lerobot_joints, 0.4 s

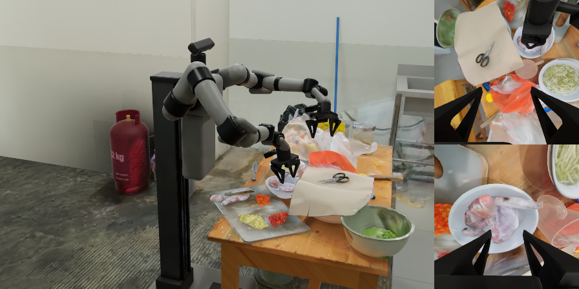R joints -53 25 -85 -113 -42 30 -68, 389 73 76, 17 9 -98, 54 82 17, 60. L joints -19 71 -8 -119 8 -7 -79, 499 203 236, 8 -52 -85, -88 37 -31, 89. Torso joints 600. Base. Camera 738 -1677 865, -33 88 -34, 94 35 0
{"right_j1.pos": -52.6, "right_j2.pos": 25.0, "right_j3.pos": -85.1, "right_j4.pos": -113.2, "right_j5.pos": -42.5, "right_j6.pos": 30.1, "right_j7.pos": -68.5, "right_grip.pos": 67, "left_j1.pos": -19.0, "left_j2.pos": 70.6, "left_j3.pos": -7.6, "left_j4.pos": -119.2, "left_j5.pos": 8.0, "left_j6.pos": -7.1, "left_j7.pos": -78.7, "left_grip.pos": 99, "t1.pos": 600.0, "forward.pos": 0.0, "left.pos": 0.0, "turn_left.pos": 0.0}

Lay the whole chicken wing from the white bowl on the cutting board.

{"right_j1.pos": -52.4, "right_j2.pos": 24.8, "right_j3.pos": -85.2, "right_j4.pos": -113.1, "right_j5.pos": -42.7, "right_j6.pos": 29.9, "right_j7.pos": -68.3, "right_grip.pos": 67, "left_j1.pos": -19.0, "left_j2.pos": 70.6, "left_j3.pos": -7.6, "left_j4.pos": -119.2, "left_j5.pos": 8.0, "left_j6.pos": -7.1, "left_j7.pos": -78.7, "left_grip.pos": 99, "t1.pos": 600.0, "forward.pos": -0.1, "left.pos": 0.0, "turn_left.pos": 0.0}
